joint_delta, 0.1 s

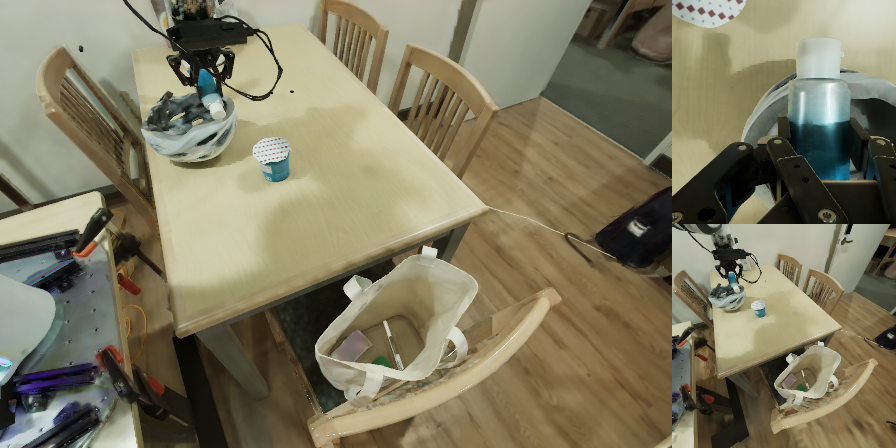R joints 5 22 32 -121 -8 138 -47, 452 350 202, -7 6 -100, -100 0 7, 43. Camera 355 -420 605, 31 55 -78, 87 -49 1

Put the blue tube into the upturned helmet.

R512463555451544575492459
